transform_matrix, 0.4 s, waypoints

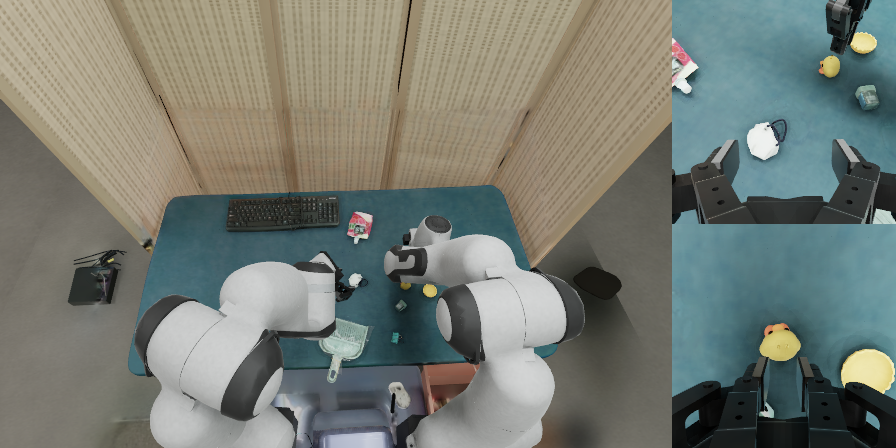R 469 -188 74, 0 4 -100, 6 -100 -4, 21. L 415 34 152, 41 -57 -71, -81 -59 0, 65. Camera -89 45 1193, 57 2 -82, 5 -100 1
right matrix: 0.998 0.061 0.000 0.469 0.061 -0.997 0.044 -0.188 0.003 -0.044 -0.999 0.074; gripper: 0.021
left matrix: 0.416 -0.810 0.414 0.415 -0.575 -0.587 -0.570 0.034 0.705 -0.001 -0.709 0.152; gripper: 0.065

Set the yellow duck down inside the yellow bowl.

right matrix: 0.998 0.069 0.004 0.473 0.069 -0.998 -0.006 -0.182 0.003 0.006 -1.000 0.074
left matrix: 0.416 -0.810 0.414 0.415 -0.574 -0.587 -0.571 0.033 0.706 0.000 -0.708 0.152
